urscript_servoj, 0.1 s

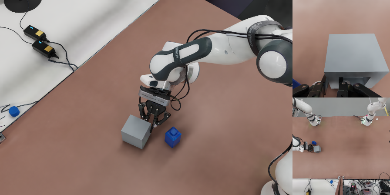R joints -37 39 32 -113 25 126 -130, 538 92 49, -17 68 -71, 97 24 0, 21. Camera 175 534 1227, 33 -39 -86, -76 -64 0
servoj([-0.6397, 0.6835, 0.5619, -1.9785, 0.4450, 2.1987, -2.2751])
rq_move(193)

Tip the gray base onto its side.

servoj([-0.6353, 0.6999, 0.5572, -1.9600, 0.4531, 2.1898, -2.2811])
rq_move(255)
